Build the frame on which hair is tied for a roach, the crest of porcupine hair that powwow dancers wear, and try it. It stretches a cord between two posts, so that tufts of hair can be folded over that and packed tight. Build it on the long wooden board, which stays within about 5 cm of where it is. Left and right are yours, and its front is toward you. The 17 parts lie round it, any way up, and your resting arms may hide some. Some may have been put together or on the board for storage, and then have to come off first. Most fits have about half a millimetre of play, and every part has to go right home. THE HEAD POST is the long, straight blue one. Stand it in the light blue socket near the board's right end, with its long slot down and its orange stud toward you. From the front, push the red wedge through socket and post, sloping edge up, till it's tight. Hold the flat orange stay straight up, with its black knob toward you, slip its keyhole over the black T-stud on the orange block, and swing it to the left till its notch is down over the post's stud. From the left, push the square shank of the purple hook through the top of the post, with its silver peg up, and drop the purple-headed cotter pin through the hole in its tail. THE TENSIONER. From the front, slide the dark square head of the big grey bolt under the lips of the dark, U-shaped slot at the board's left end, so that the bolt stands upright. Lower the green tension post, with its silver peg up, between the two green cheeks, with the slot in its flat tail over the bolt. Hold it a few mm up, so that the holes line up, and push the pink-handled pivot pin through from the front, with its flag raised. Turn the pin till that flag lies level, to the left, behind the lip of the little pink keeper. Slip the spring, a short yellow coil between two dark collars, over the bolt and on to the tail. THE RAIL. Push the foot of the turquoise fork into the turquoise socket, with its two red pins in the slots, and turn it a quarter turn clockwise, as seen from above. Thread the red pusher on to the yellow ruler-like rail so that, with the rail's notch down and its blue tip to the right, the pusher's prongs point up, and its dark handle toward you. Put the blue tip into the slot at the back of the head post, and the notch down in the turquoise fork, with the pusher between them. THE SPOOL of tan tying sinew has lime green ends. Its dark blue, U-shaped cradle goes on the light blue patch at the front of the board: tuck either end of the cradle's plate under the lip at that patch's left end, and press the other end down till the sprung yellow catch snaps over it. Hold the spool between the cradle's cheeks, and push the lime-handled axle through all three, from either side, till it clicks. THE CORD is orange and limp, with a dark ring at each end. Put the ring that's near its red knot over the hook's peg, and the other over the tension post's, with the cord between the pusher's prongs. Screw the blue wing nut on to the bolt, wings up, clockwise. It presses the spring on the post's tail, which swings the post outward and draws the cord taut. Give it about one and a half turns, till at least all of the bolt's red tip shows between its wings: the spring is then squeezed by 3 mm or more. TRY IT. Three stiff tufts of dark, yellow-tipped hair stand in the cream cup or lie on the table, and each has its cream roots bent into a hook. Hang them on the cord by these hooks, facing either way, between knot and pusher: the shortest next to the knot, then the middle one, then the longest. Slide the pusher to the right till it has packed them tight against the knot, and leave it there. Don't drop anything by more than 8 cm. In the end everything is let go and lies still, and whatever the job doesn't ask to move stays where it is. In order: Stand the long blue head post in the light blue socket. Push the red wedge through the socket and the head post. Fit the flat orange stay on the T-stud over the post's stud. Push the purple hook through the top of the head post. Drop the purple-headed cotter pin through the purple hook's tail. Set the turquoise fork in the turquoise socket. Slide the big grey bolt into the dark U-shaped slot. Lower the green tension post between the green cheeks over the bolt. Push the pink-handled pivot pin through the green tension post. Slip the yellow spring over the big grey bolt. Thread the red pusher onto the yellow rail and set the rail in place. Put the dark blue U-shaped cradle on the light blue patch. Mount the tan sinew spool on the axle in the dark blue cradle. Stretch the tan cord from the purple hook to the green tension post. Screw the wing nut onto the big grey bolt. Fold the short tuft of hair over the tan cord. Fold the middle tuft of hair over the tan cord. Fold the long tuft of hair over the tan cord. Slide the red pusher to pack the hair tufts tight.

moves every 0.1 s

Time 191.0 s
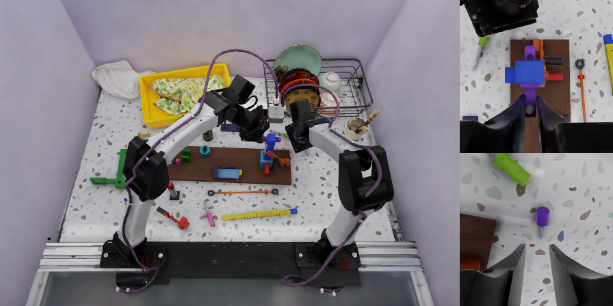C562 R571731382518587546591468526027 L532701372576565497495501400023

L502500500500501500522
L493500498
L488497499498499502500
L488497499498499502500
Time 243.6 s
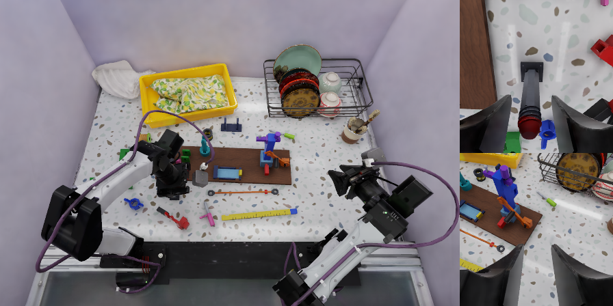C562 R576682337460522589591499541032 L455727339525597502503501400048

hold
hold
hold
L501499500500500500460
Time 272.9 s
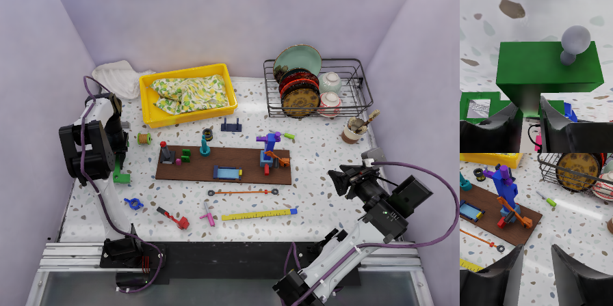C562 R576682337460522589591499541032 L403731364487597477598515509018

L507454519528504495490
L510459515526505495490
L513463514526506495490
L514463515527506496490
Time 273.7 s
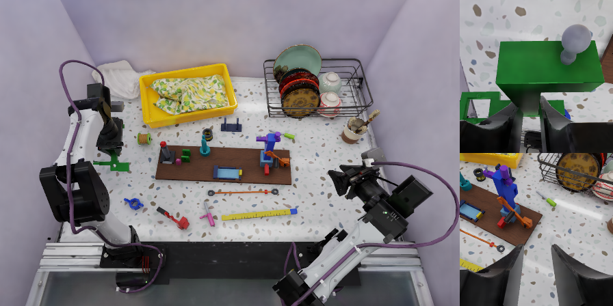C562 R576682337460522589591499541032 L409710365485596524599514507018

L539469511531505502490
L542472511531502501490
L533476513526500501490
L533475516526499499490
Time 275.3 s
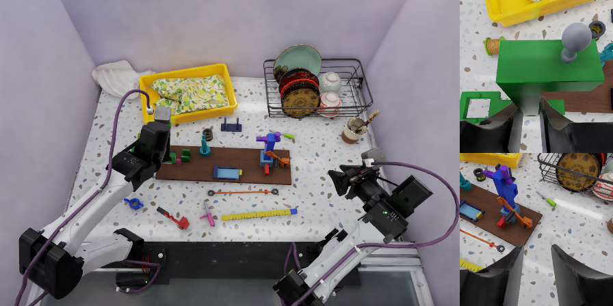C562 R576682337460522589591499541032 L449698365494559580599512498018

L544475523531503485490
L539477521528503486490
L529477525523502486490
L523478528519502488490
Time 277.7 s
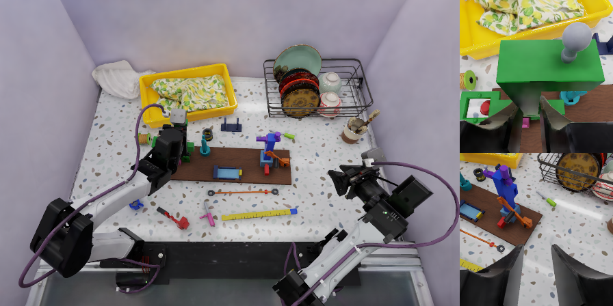C562 R576682337460522589591499541032 L462705377504540591600504494018

L502487504504499498490
L501486504504499498490
L500489503504499498490
L499493501503499499490
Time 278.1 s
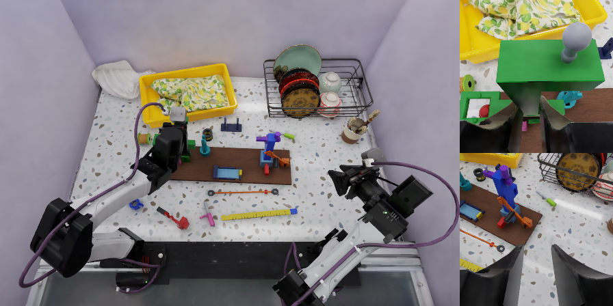C562 R576682337460522589591499541032 L463703378505538592600502493018

L499495500
L498497499
L498498499
L497498499
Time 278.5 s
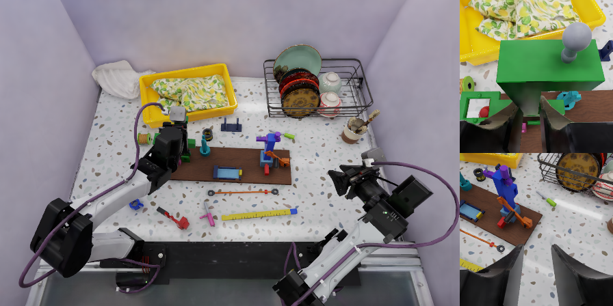C562 R576682337460522589591499541032 L463702379505537593600502494018

L498498499
L498499499
hold
L499502499
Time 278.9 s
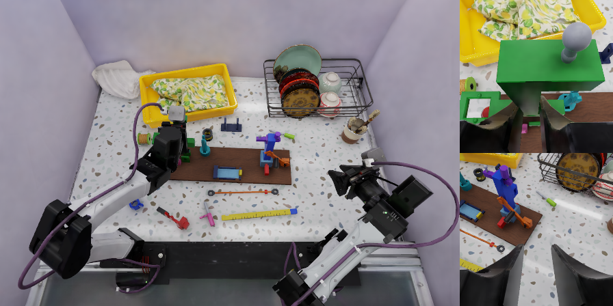C562 R576682337460522589591499541032 L462701379504536593600501495018

L499503499
L500503499
L499503499
L502502498500500499490
L503502497500499498490
L504503497
L504505496500500498490
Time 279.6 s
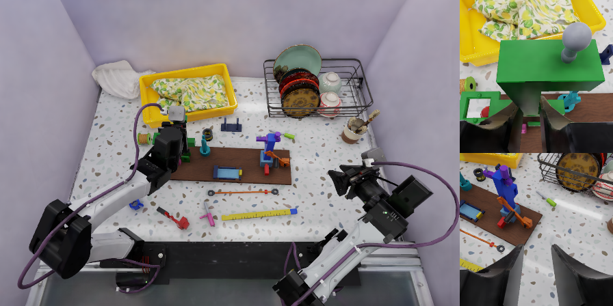C562 R576682337460522589591499541032 L463701378504536593600501495018

L502507497
L501509497
L500513496
L499516496
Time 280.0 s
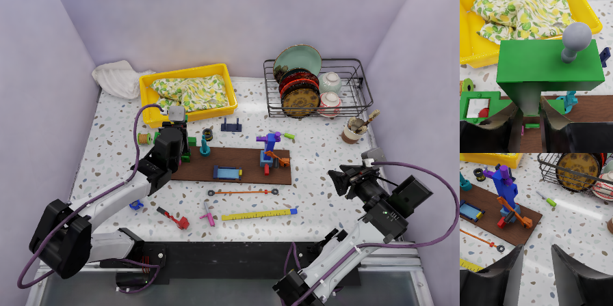C562 R576682337460522589591499541032 L463700379505534594600499495018

L499516495
L499514496
L500512497
L500511497
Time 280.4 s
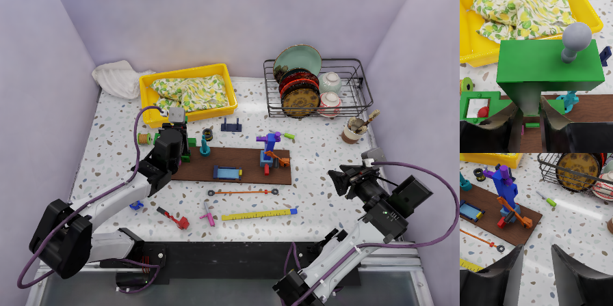C562 R576682337460522589591499541032 L463701378505534594600499495018

L500511497
L500512496
L500511496
L500509497
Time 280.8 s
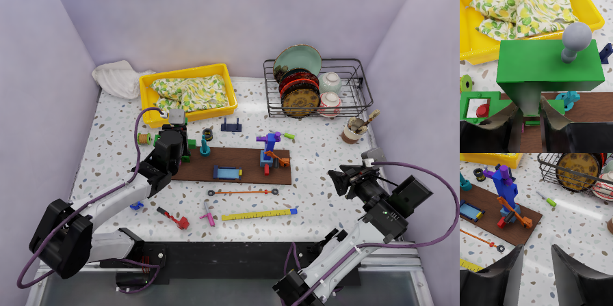C562 R576682337460522589591499541032 L463703378505535594600499495018

L500505499
L500503500
L500503500
L500503500
L500503500
L500503500
L500502500
hold
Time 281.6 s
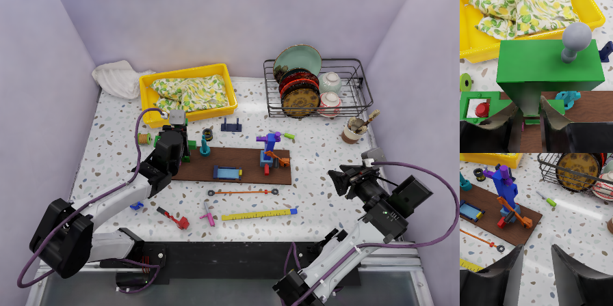C562 R576682337460522589591499541032 L463704377505535593600499495018

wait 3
L500502500
L500504500
L500506500
L500506501
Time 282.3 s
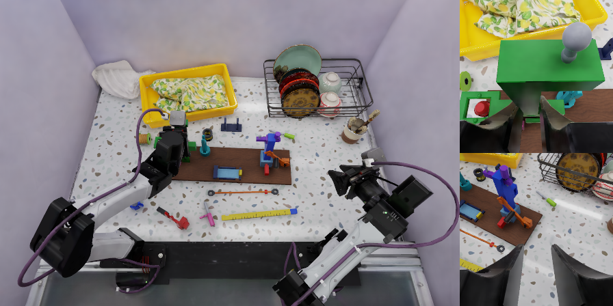C562 R576682337460522589591499541032 L463706377504537593600500495018

L500504501
L501502502
L501502501
L501503502
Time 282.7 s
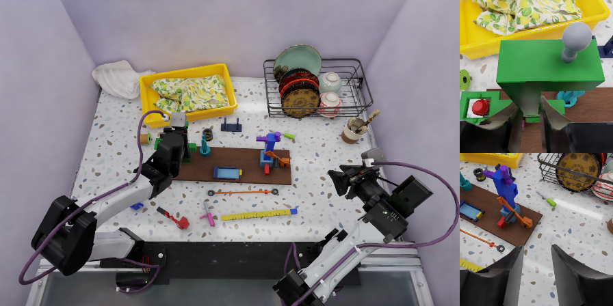C562 R576682337460522589591499541032 L463707377504537593600500495018

L500502501
hold
L501497501
L501496502
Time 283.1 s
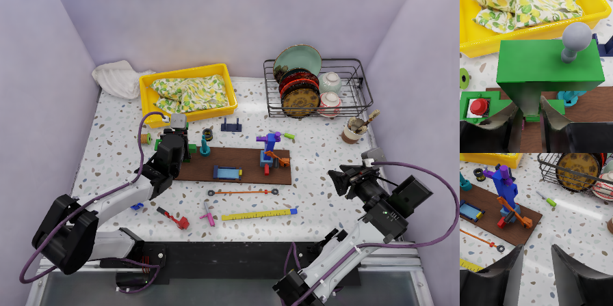C562 R576682337460522589591499541032 L463708377504537593600500495018

L501497501
L501497501
L501498500
hold
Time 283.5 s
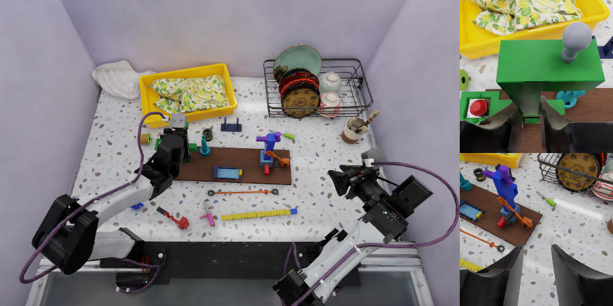C562 R576682337460522589591499541032 L463708377505536593600500495018

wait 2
L502501501
L502503502501500499490
L502507502
L501510502
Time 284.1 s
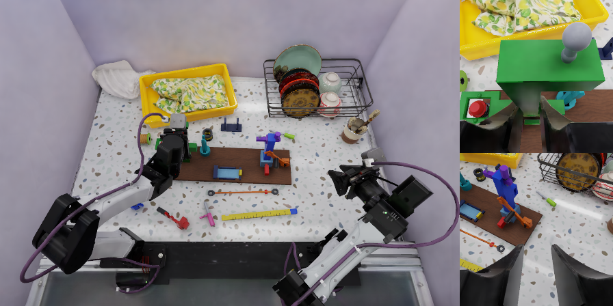C562 R576682337460522589591499541032 L463708378505535594600499495018

L501510501
L500509501
L501507501
L500509500500500500490
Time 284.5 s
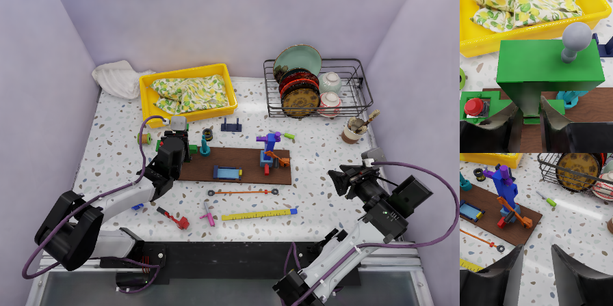C562 R576682337460522589591499541032 L463711377505535594600499495018

L500510500499500501490
L500507500
L500504501
L500502501
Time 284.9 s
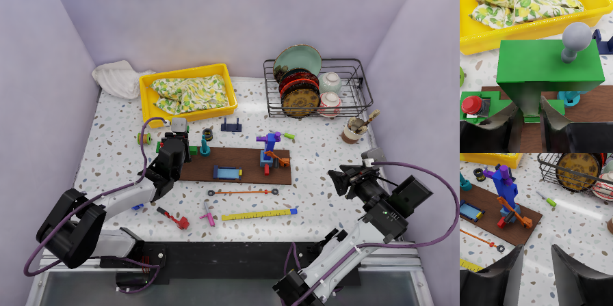C562 R576682337460522589591499541032 L463713377505536593600499495018

hold
L500502500
L500502500
L500502500
L500502500
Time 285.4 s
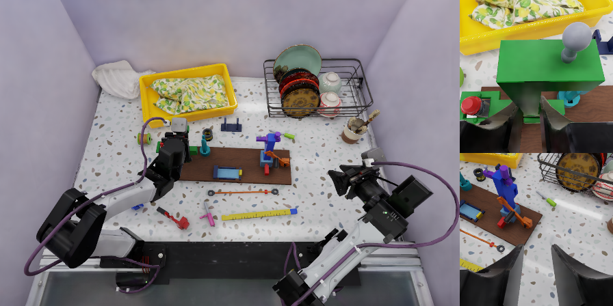C562 R576682337460522589591499541032 L463713377505536593600499495018

hold
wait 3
L501500501
L501502501
L501504501
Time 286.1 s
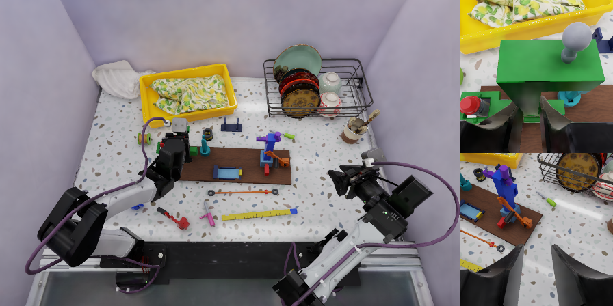C562 R576682337460522589591499541032 L463714377504536593600500495018

L501505500
L500504500
L500502499
hold
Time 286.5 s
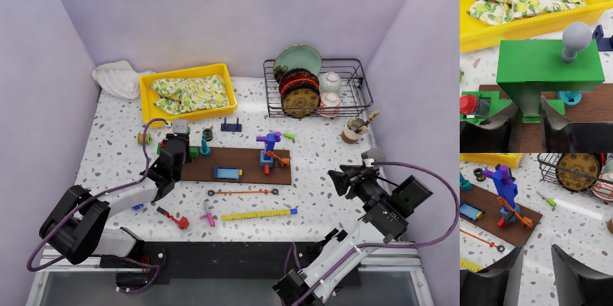C562 R576682337460522589591499541032 L463715377505537593600500495018

hold
hold
L500501500
L500503500
L500505500
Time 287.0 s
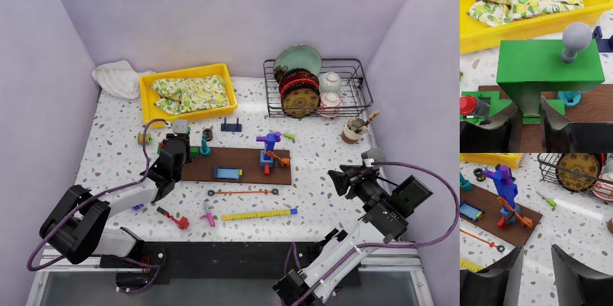C562 R576682337460522589591499541032 L464715377505536593600500495018

L499507500
L499506500
L498504500
hold
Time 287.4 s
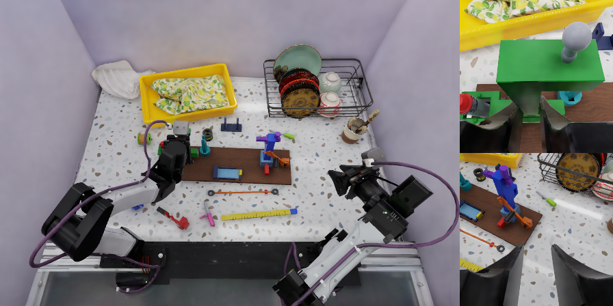C562 R576682337460522589591499541032 L464717377505536593600500495018

hold
hold
L499501501
L500502501501499500490
L500505501
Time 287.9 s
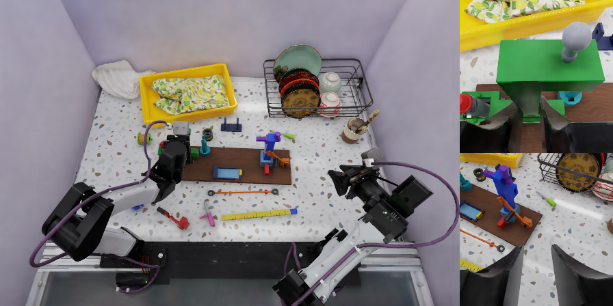C562 R576682337460522589591499541032 L464718377505536593600500495018

L499507502
L499508502
L500508501
L500507501
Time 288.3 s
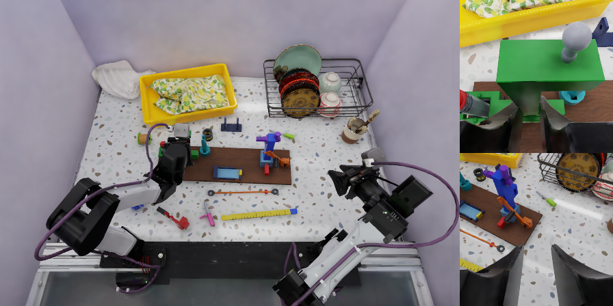C562 R576682337460522589591499541032 L463721377504536593600500495018

L500507501
L500506501
L500506501
L499506500
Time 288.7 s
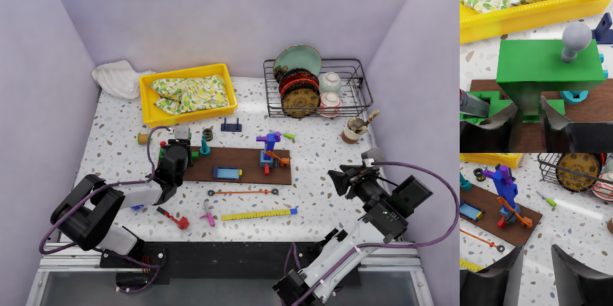C562 R576682337460522589591499541032 L463723377504536593600500495018

L499507500
L499505500500500500490
L499504500
L499503500
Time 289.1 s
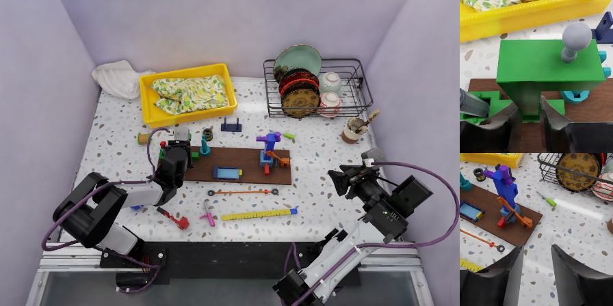C562 R576682337460522589591499541032 L463724377504535594600499496018

L500503500
L500503499
L500503499
L500503499
L500503500
L500503500
L500503500
L501503499
L501503499
L501503499
L500503499
L501503499499501501525
L501503499499501501525
L501503499499501501522
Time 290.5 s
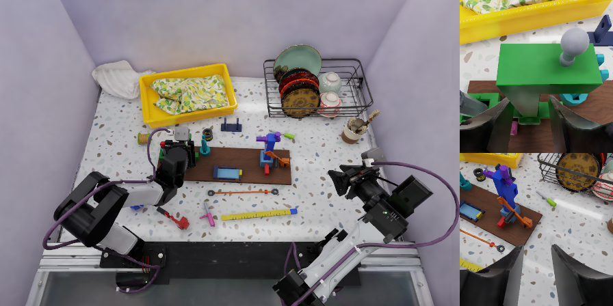C562 R576682337460522589591499541032 L464724378505534594600499496041

L499504498
L499504497497500501500
L499504497497501501500
L499504497497501501500
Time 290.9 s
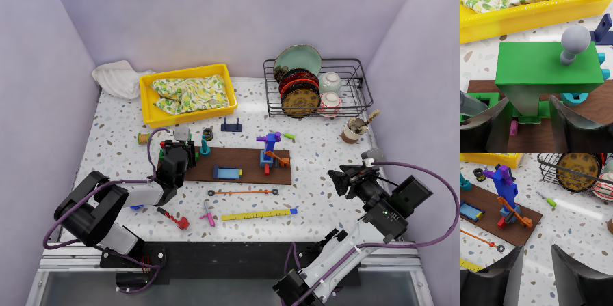C562 R576682337460522589591499541032 L464724378504534594600499496042

L495503489497499502500
L494500482497498502500
L493498482498497502500
L495488475501498499500
